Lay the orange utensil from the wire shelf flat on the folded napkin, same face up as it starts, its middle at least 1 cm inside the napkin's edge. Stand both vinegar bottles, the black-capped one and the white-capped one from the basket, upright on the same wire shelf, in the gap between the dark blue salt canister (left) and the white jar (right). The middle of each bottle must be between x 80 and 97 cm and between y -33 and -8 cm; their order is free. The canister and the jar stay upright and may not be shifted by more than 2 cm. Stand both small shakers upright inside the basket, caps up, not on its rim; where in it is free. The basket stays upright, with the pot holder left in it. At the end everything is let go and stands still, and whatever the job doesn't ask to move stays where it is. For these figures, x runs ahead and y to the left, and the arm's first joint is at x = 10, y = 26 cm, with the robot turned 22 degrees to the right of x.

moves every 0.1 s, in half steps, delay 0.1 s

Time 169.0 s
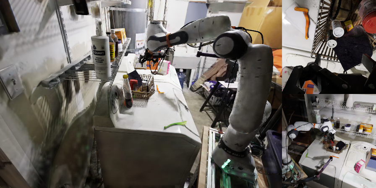C533 R518605510494596529402500478085e603531402

R497498484492494499500
R497498486492494499500
R496496488494496500500
R498496495
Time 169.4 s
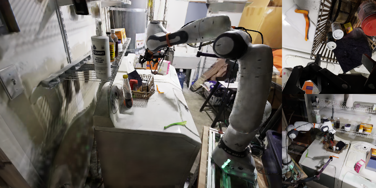C533 R518605508494596526403500476085e603531402

hold
hold
R501502504
R501502504
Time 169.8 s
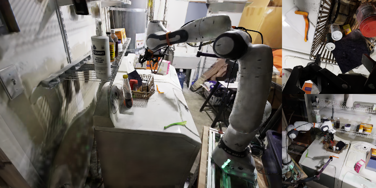C533 R518604507494597525403500475085e603531402

R501502504
hold
hold
hold
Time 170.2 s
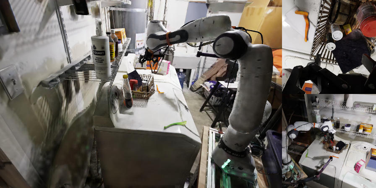C533 R518605508494597525403500476085e603531402

hold
hold
hold
hold
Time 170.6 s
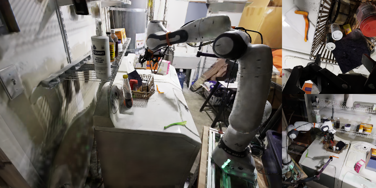C533 R518605508494597525403500476085e603531403

hold
hold
hold
hold
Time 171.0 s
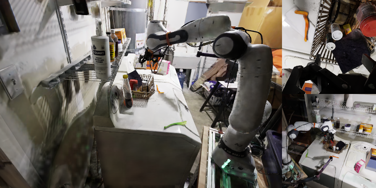C533 R518605508494597525403500476085e603531403

hold
hold
hold
hold
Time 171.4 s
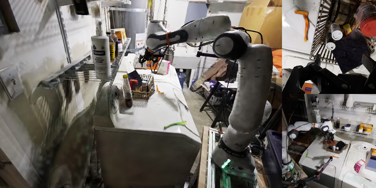C533 R518605508494597525403500476085e603531403

done
